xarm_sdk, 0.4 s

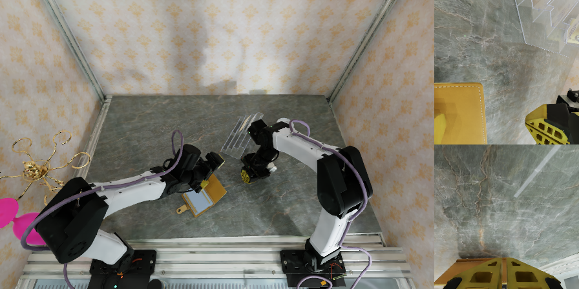R 262 -99 63, -23 37 -90, -86 -50 1, 0. L 284 15 86, 43 -62 -66, 40 -53 75, 91. Camera -100 21 829, 56 -2 -83, 0 -100 2
right.set_servo_cartesian([262.3, -98.7, 62.6, 179.0, 25.9, -60.2])
right.set_gripper_position(0)
left.set_servo_cartesian([284.4, 15.3, 86.2, 131.2, 1.3, 35.6])
left.set_gripper_position(836)

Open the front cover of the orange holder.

right.set_servo_cartesian([262.0, -98.8, 62.6, 179.0, 25.9, -60.2])
left.set_servo_cartesian([299.7, -1.6, 80.3, 128.9, 0.5, 35.7])
left.set_gripper_position(846)
